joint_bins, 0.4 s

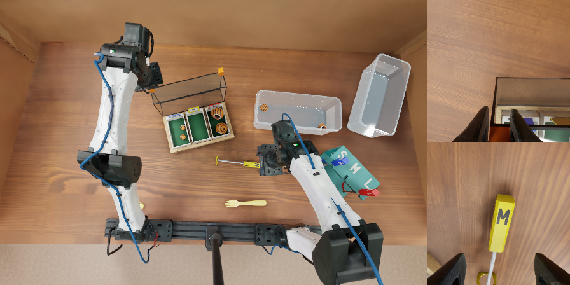R joints 11 90 55 -53 -15 95, 251 -157 78, -2 26 -96, -100 -10 0, 50. L joints -5 131 138 -82 -6 -20, 491 231 188, 25 8 -96, 29 -96 -1, 16. Camera 156 9 862, 20 0 -98, 4 -100 0

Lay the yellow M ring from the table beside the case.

115 126 112 147 108 136 141 128 128 128 128 128 128 29
